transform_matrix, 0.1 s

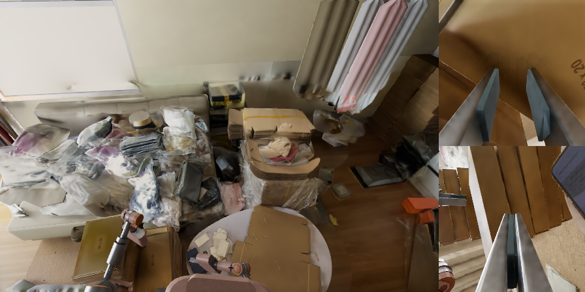R 312 169 134, 21 86 -47, -12 -46 -88, 0. L 355 469 161, -16 -6 -98, -43 -90 13, 23. Camera -60 5 1428, 70 4 -71, 7 -100 1
right matrix: 0.970 -0.120 0.212 0.312 -0.244 -0.458 0.855 0.169 -0.005 -0.881 -0.473 0.134; gripper: 0.000
left matrix: 0.891 -0.425 -0.161 0.355 -0.439 -0.896 -0.063 0.469 -0.117 0.127 -0.985 0.161; gripper: 0.023

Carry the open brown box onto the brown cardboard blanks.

right matrix: 0.978 -0.102 0.181 0.312 -0.208 -0.460 0.863 0.209 -0.005 -0.882 -0.471 0.122
left matrix: 0.706 -0.675 -0.214 0.306 -0.699 -0.713 -0.056 0.480 -0.115 0.189 -0.975 0.158; gripper: 0.001
